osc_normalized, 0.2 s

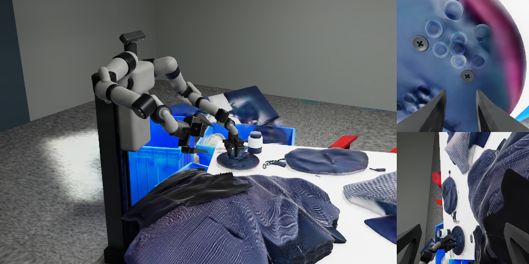R 506 -425 432, 68 61 -41, -4 -53 -85, 89. L 397 309 50, 0 -1 -100, -79 -61 0, 32. Camera 923 -1648 927, -33 88 -34, 94 35 0

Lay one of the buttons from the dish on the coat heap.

[0.000, 0.000, 0.000, 0.000, 0.000, 0.000, -0.98, -0.023, -0.001, -0.013, 0.016, 0.003, 0.012, 0.29]
